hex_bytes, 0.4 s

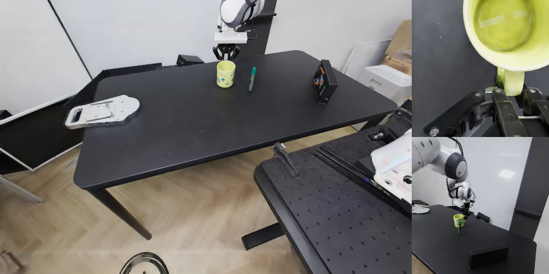R 93 386 865, 1 100 8, -100 0 5, 18. Camera 457, -1 73 68, 100 2 0

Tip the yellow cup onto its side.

7626BC71389755CA72FFF
